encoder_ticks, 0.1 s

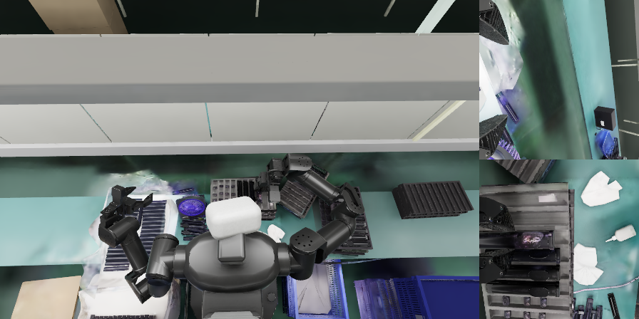R joints -59 -54 59 -113 11 -37 90, 359 -139 249, -1 20 -98, 0 98 20, 24. L joints 12 15 45 -132 -18 55 -81, 376 442 245, 75 -31 -58, -37 -93 1, 92. Camera -91 -12 1440, 47 -2 -88, -2 -100 1
1377,1434,2720,758,2178,1625,3071,24,2181,2214,2561,546,1838,2679,1128,92

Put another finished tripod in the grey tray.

1381,1432,2721,756,2179,1625,3068,13,2181,2214,2561,546,1838,2679,1128,92
